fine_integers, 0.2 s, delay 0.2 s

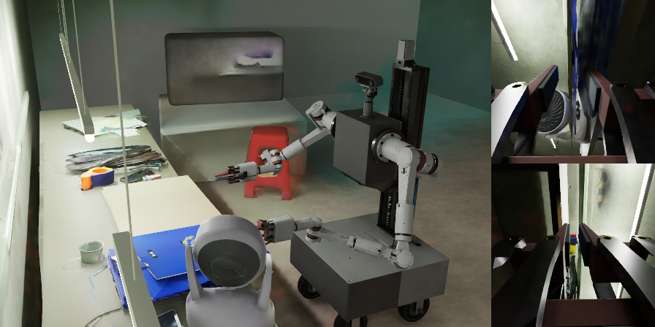R 707 -201 34, 100 4 -1, 1 -1 100, 11. L 822 425 60, 98 18 9, 8 2 -100, 33. Base. Camera 1435 1906 913, -36 -87 -34, -92 38 0
70665,-20090,3397,12013,12392,12449,1071,82245,42459,5982,-12154,10194,-11028,3282,0,0,0

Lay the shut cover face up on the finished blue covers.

70685,-20086,3401,12022,12390,12450,964,77793,41613,5605,-12154,10194,-11028,3438,1,2,6
